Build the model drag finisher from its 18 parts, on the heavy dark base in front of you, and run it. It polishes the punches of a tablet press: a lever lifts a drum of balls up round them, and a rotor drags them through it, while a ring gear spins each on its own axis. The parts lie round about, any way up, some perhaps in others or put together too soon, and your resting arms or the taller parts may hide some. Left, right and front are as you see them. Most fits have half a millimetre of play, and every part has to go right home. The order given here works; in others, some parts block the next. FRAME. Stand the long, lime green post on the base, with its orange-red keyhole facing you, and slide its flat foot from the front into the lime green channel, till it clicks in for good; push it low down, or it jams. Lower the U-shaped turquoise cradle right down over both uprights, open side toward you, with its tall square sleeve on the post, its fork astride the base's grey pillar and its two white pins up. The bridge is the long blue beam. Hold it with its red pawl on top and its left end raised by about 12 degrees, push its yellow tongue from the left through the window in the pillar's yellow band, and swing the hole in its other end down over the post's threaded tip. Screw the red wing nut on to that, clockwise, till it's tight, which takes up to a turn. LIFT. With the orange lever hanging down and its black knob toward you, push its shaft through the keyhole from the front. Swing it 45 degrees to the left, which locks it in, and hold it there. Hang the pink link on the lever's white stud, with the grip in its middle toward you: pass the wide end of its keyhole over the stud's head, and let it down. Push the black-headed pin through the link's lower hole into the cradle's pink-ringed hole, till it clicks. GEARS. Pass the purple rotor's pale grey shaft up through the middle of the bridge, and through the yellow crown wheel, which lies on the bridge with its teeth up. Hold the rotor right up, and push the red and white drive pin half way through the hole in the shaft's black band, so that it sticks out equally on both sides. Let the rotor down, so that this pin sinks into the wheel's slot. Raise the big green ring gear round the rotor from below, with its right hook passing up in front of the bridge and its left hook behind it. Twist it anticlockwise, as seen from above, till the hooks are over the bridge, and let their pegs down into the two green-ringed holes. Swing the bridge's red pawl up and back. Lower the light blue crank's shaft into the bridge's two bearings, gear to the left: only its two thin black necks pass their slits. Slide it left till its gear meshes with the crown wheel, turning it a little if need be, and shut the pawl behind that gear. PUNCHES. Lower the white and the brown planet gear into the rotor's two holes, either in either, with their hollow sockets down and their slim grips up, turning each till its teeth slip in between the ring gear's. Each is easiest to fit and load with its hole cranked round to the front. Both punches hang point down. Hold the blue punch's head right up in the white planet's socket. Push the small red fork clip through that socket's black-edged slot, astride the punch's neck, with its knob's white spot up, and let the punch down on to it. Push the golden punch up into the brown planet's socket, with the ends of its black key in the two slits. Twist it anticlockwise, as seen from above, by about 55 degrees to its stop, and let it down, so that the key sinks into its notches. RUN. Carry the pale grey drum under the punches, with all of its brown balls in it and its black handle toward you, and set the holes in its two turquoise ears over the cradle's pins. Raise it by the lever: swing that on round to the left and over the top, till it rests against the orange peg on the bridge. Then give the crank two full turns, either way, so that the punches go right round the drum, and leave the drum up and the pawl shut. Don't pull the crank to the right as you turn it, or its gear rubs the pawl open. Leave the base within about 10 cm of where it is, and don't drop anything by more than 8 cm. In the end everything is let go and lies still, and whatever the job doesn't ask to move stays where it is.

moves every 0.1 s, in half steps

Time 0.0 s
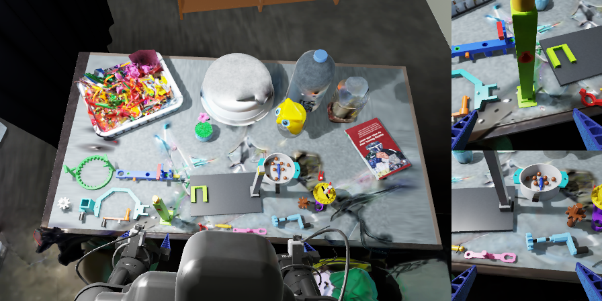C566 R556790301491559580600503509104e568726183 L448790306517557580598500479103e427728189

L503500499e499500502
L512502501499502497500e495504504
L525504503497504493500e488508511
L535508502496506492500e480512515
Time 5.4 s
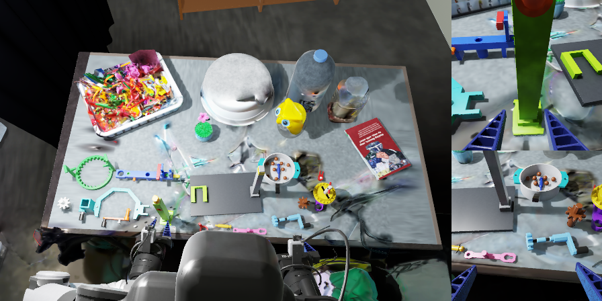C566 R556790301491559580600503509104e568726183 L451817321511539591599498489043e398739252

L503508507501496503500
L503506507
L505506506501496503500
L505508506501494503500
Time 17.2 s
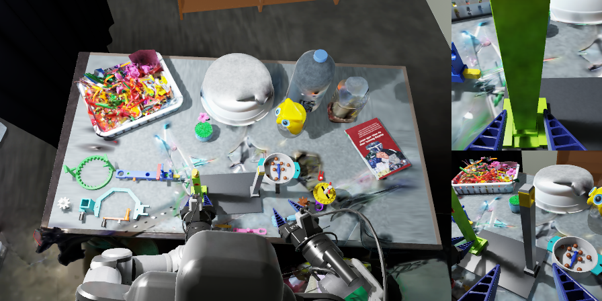C566 R549769326450534580586503552053e612716215 L482817347493539592600499508040e434752268

R488462545514476505487 L502496487
R495472535512482501493 L502498489e498498506
R496478531509484501488 L494498491e493496507
R489470536511480505489 L490494493
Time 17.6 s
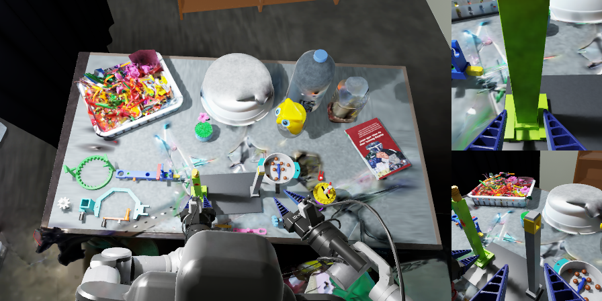C566 R547763333438525575577501563036e620708230 L482817345493539592600500508040e433752268

R496474534512484501492 L488494489
R499492516506492499500 L487496486
R499500504 L487496486
L486496488
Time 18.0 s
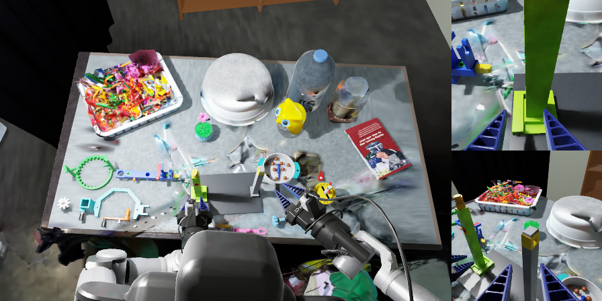C566 R547760336434522572574499568031e622704238 L479816342493539592600499508040e430751267

L486496488
L487496486
L465496488503500499500
L440496488
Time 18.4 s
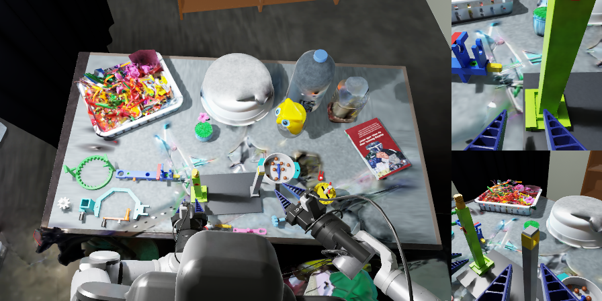C566 R547760336434522572574499568031e622704238 L475815340493538592600499508040e426751266

L428498484
L461498490
L461498490503502499505
L445496489503504499505
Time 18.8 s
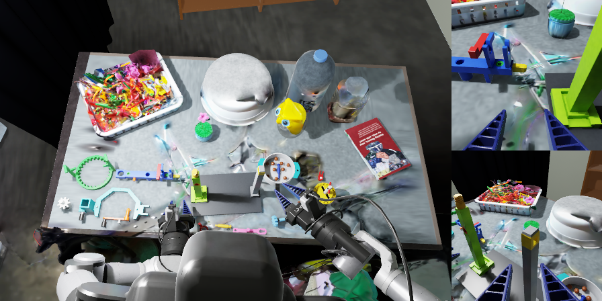C566 R547760336434522572574499568031e622703238 L462815338494537593600499507043e415747264

L426502483
L461498490
L461500490
L445498489
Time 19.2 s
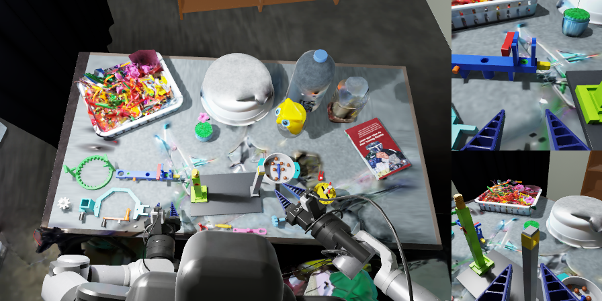C566 R547760336434522572574499568031e622703238 L453814336495537593600499506045e408744262

L425500485500502500500
L461500490
L458500490
L445498489500504500500
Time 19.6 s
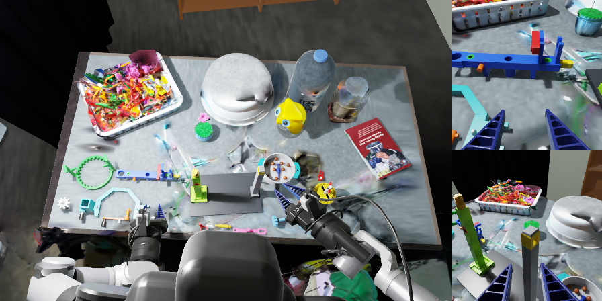C566 R547760336434522572574499568031e622703238 L440814334496537593600499505045e400738260

L427500486
L460502492
L460500492502502501500
L443500487503504499500
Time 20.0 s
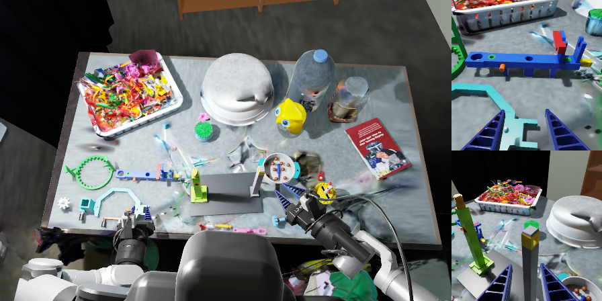C566 R547760336434522572574499568031e622703238 L429814332498536593600498503045e394733259

L422502483
L454502490
L455502491502504501500
L442500489504506501500
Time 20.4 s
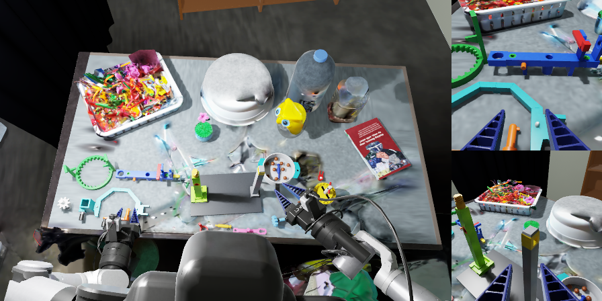C566 R547760336434522572574499568031e622703238 L418813330500534594600498501045e390728257

L419502483502504504500
L454502490
L454502493
L442500492503504499500
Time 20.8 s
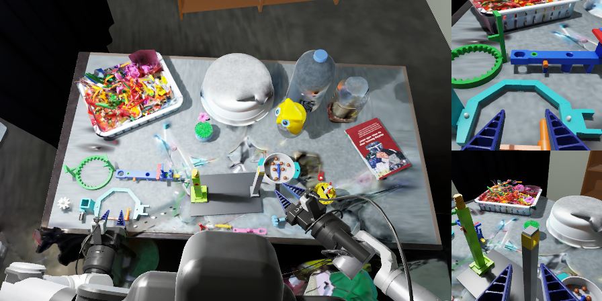C566 R547760336434522572574499568031e622703238 L407813328502533594600498499045e387725255

L422500490504504505500
L452502491
L453502497
L443502497501502498500
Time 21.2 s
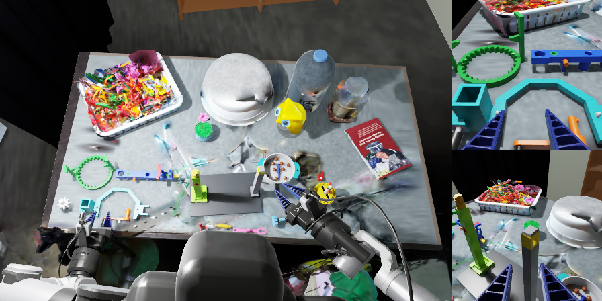C566 R547760336434522572574499568031e622703238 L396814327503532595600499498045e386724254

L433502498
L449504496501504503500
L460504502
L467504506
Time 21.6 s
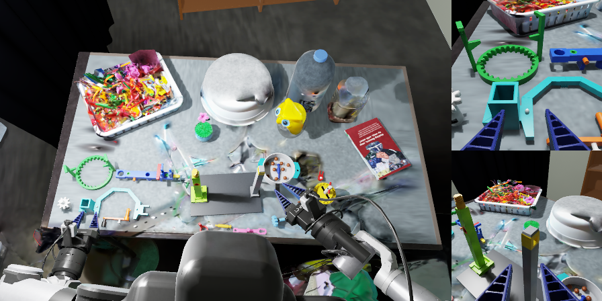C566 R547760336434522572574499568031e622703238 L386814326504531595600499496045e386724254

L474502509
L481502506
L485504504
L488504504
